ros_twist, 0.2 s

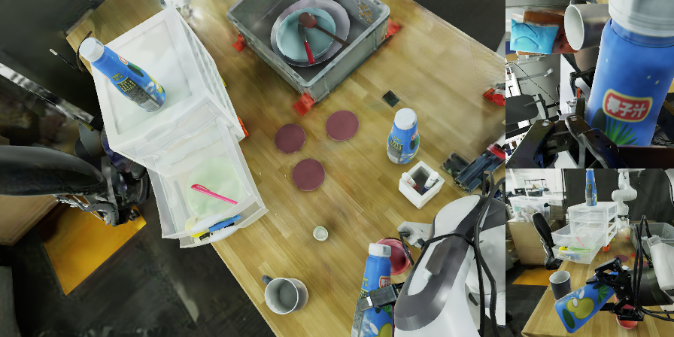R 430 -174 158, -35 78 -51, 9 -52 -85, 67. Camera 467 -203 979, 26 35 -90, 11 -94 -33

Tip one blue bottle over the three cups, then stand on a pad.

twist: {linear: {x: -0.008, y: -0.011, z: 0.003}, angular: {x: -0.05, y: 0.56, z: -0.09}}
gripper: {position: 0.027}
